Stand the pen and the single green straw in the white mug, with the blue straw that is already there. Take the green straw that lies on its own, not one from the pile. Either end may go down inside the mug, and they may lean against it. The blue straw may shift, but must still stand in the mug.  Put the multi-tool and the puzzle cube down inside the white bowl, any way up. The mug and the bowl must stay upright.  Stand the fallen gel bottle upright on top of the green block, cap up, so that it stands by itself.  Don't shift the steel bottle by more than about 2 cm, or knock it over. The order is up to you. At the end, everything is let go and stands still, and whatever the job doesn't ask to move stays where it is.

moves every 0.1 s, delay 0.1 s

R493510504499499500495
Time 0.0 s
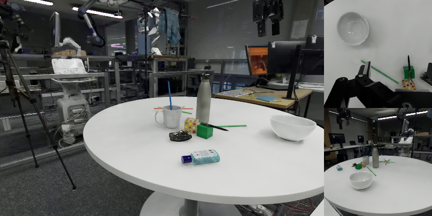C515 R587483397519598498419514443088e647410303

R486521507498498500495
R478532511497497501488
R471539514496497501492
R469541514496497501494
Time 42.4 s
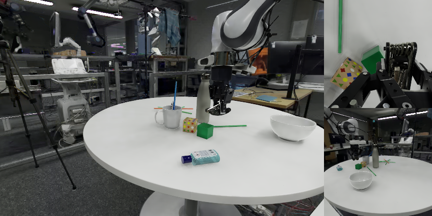C515 R558549412501600496523496403043e625416344

R541488499504495501490
R544489500505495501490
R545489500505495501490
R550490501504494501490
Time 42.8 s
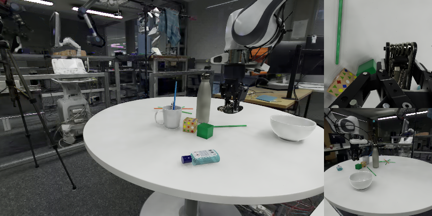C515 R570547412500600496528496404043e628413337

R542491501504496500490
R543491501504495500490
R544492501504495501490
R549493501504494501490
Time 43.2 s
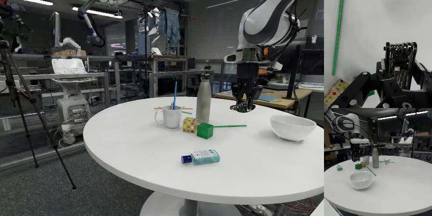C515 R582546412500600496533496406043e631411332

R542493501504496501490
R543494501505496500490
R543495501505495500490
R547497501504494501490
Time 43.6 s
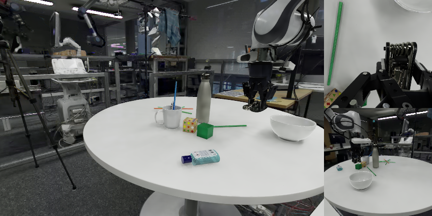C515 R595546412500600496537496407043e633410328

R540497501504495501490
R541498502504495501490
R543500502504495500490
R547501502504494500490
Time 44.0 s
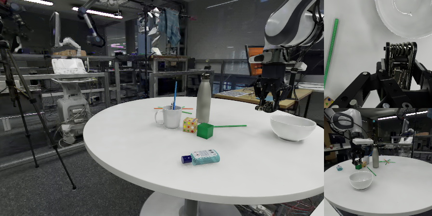C515 R607546412500600496542497409043e635410325

R539500501504495500490
R541501502504495500490
R543501502504495500490
R548502502504494499490
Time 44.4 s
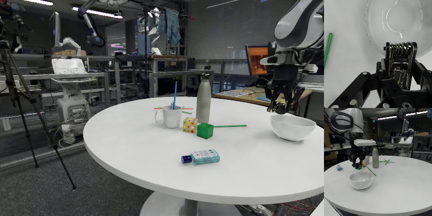C515 R618548413499600496546497411043e637410325

R541501502504495499490
R536512502504495499490
R530522502504495499490
R526529501504496498490
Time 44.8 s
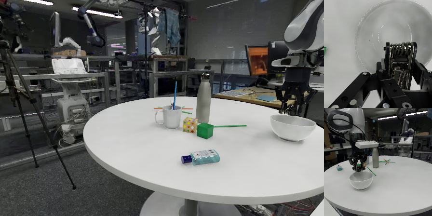C515 R630550413498600497550498413043e639410326

R519536501503497498490
R512538502502498498490
R506536503502498499490
R504531504
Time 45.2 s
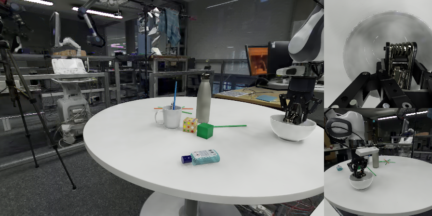C515 R634559412499600498551499414043e639411333

R504525504
R504520505502498499490
R504515505502498499490
R504512506503499499490
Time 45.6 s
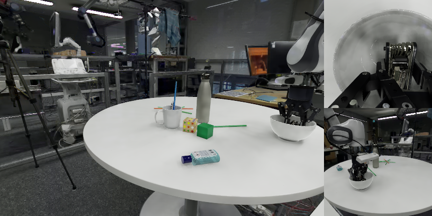C515 R634567412499600498552499414043e640413341

R504511507503499499490
R504511507503499499490
R503511506
R503509506
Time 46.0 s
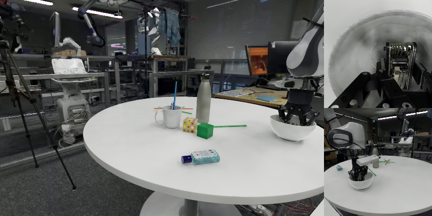C515 R635570412498600498552499414043e640414344

R503507505
R503505504
R503503503
R503502503
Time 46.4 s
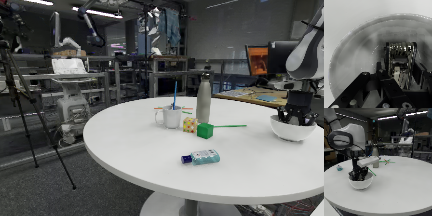C515 R635572412498600499552500414043e640415346

R503502503
R502501502
R501501502
hold
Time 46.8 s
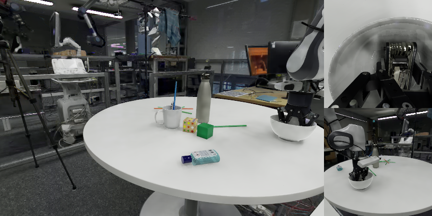C515 R635572413499600500553500415043e640415347

hold
hold
hold
hold
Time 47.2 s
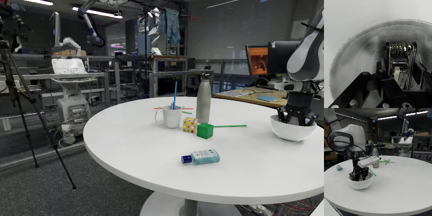C515 R636572413499600500553500415043e640415347

hold
hold
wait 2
R499499499500500500514
R499499499500500500511
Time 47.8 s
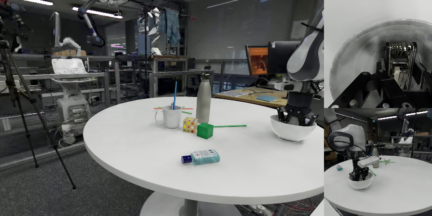C515 R635572413499600500552500415043e640415347

R500499499500500500511
R500499499500500500505
hold
hold
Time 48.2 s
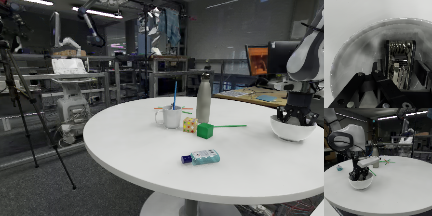C515 R635572413499600500552501415054e640415346

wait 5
R500486499
R500472499
R499451499
R497434497
R481430497499505500505
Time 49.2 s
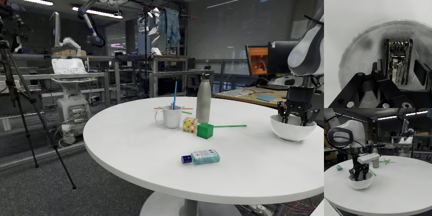C515 R636565414500600501552501415054e640413340

R465432497499509500505
R452453497499512501512
R446472497498513501508
R446489498497513501506
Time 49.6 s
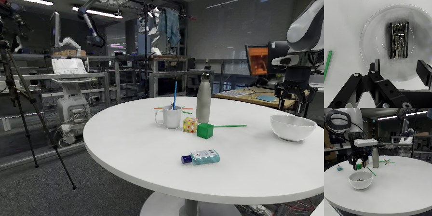C515 R627547414501600503545502411064e638409323

R462498500496510501500
R462501502496510501507
R460502505496512502507
R452503506496513502505
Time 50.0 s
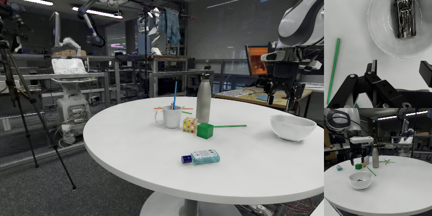C515 R615545414501600504535503407072e637409320

R459504505496510502500
R457505506496510501506
R455506507495512501506
R449506508495513501500
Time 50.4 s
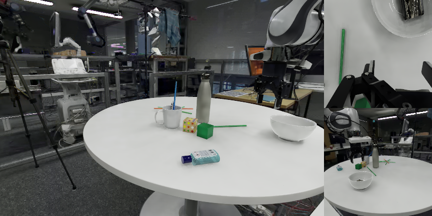C515 R604544414501600504525504403078e635410322

R459506508495510501500
R458507509496510501500
R457507511496511500500
R452507512496512500500
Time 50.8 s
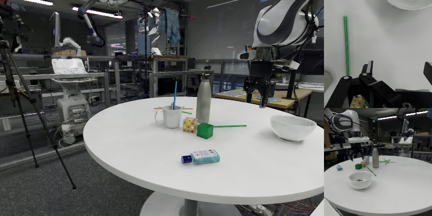C515 R592544416499600504513504401080e633410327

R460507510496509500500
R459508512496509500506
R457509513495511499506
R452510515495512499505
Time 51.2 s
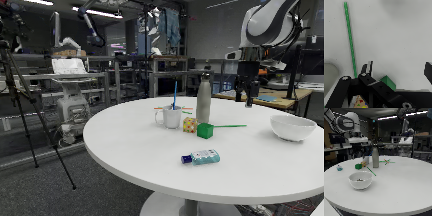C515 R581545418499600504503504400084e631412332

R460509513495509499500
R459511514496510500500
R458511516496511500500
R453511518496512499500
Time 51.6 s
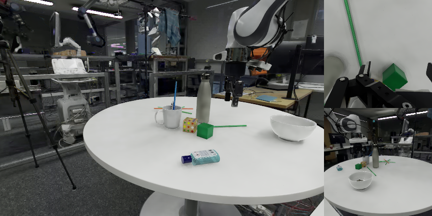C515 R570545421499600504492503400086e628414339

R461511515496509499500
R459512516496510499500
R458513518496511499500
R454513520496512499500
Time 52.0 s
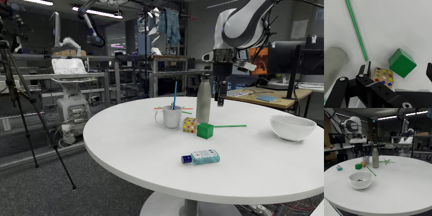C515 R558546424499600504481503402086e624417346

R463512518496509499500
R463515519496510499500
R462518520496511499500
R457521522496512498500
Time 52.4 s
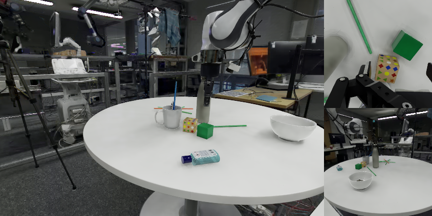C515 R547547427499600503471503404086e620421352

R466519517496509498500
R473528515496507498500
R481535513497506498500
R486538513497505498500
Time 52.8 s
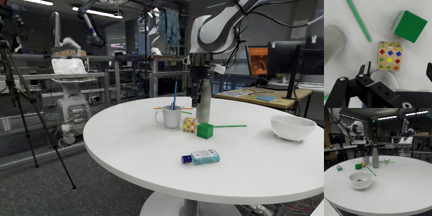C515 R537550431499600502463502407086e615426358

R487536512497504499500
R488529511498503499500
R491526510
R493523509
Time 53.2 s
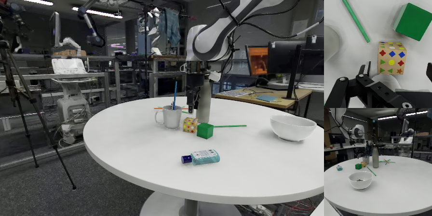C515 R535557432500600500459500409086e611431362

R494522508
R495522508
R495522508
R496522508
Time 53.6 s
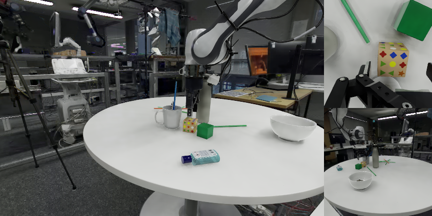C515 R535561432501600500459501409086e610433364

R496522508
R496519508
R495516507
R495514507
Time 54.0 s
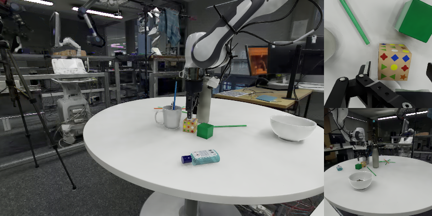C515 R535563432501600500459501409086e609434365

R495512507
R496512507
R496512507
R497511506
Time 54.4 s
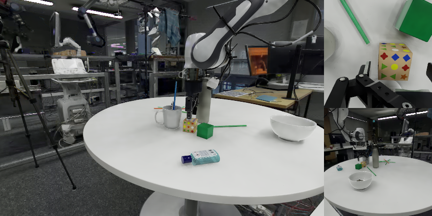C515 R534564433501600500459501409087e609435366

R497509504
R498504503
hold
R500498500
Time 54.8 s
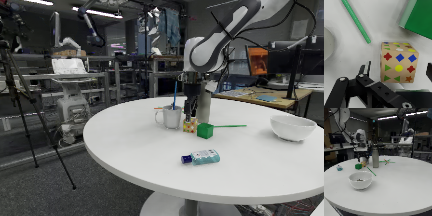C515 R533567434500600500458500409086e608437368

R501497499
R502497498
R502498498
R502498498
R502498498
R502498498
R502498498
R502498498
R503503497
R503508496
R504511496500500500493
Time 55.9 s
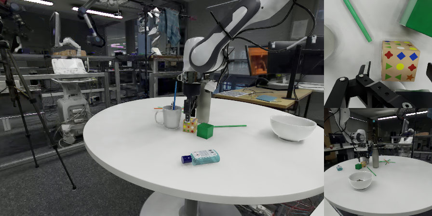C515 R533567434500600500458500409086e608437368

R503513496500500500493
R502512498500500501494
R501510500
R500509502501500501460
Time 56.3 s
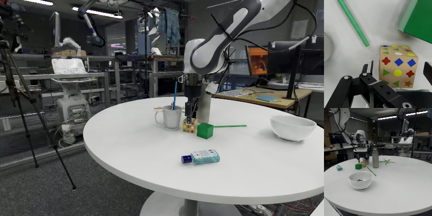C515 R534569433501600499459500409079e608437368

R499507502501500501460
R499507502500500501460
R499507502500500501460
R499507502500500501460
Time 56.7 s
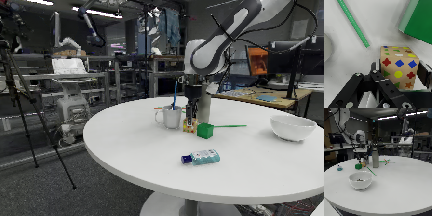C515 R535569433501600500459500409056e608437368

R499507502500500501460
R499507501500500501460
R499507501500500500460
R499507500
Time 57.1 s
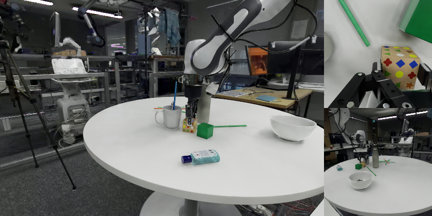C515 R534569433500600500459500409054e608437368

R499507500
R499507500
R499507500
R500494500499501500490
R500481500499502499490
R502459500499504499490
R504438499498506498490
R514422497497507496490
R523414493497508495490
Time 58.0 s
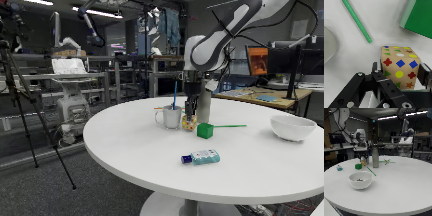C515 R534563435500600501456501410054e609435366

R521433491497507496490
R523447489497506497490
R526460486496506497490
R522473486496505498490
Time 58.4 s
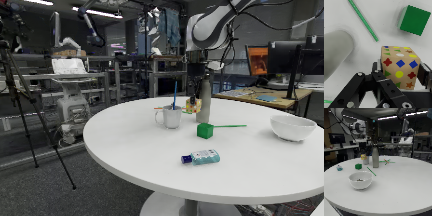C515 R538546435503600501451502413054e613428359

R517479487496503498490
R512484488496502499490
R508486488497501499490
R507486488497501499490
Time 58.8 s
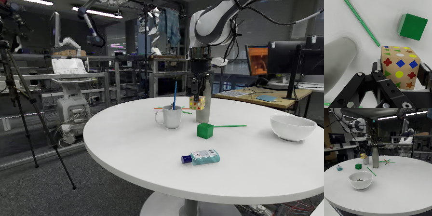C515 R541543435504600500448502414054e615426358

R507486489497501499490
R506486491
R504489493
R502494496
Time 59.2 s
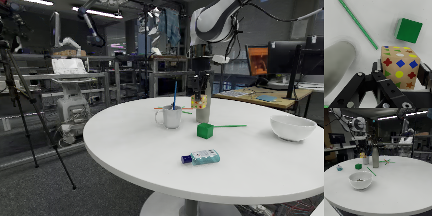C515 R543541433505600497447500415054e615425356

R500499498
R499503500
R499504501
R499503502
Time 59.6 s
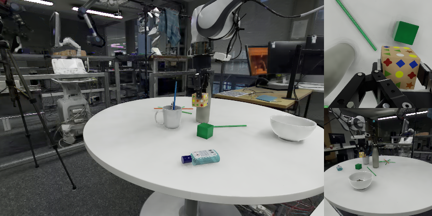C515 R544539431505600497447500415054e616424355

R498502503
R497502503
R497502503
R497502502
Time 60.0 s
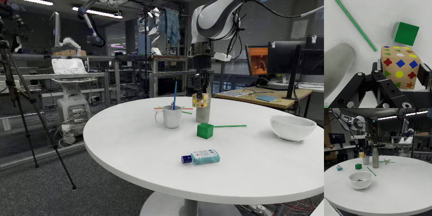C515 R544540431506600497448500415054e616424355

R497502502
R497501502
R497501503
R497500503
R497500503
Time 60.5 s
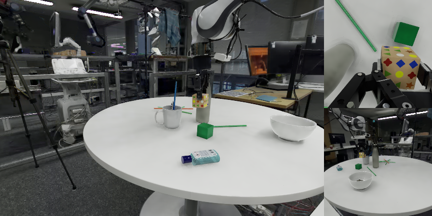C515 R544540431506600496448500415054e616424355

R498500502
hold
hold
hold
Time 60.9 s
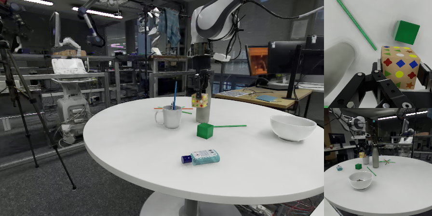C515 R543540432505600497448500415054e616424356

hold
R513499498500502499490
R527498497499504499490
R541497495499506498490
R553495492499507497490
R559492489499508496490
R546490487500506497490
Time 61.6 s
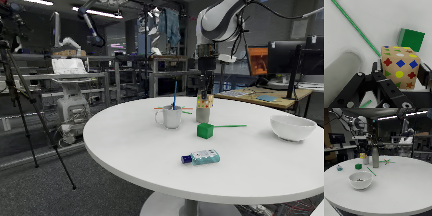C515 R551541433506600494443499418054e619423355

R546490485499506497490
R548490484499506497490
R555491484499507496490
R546492485499505496490
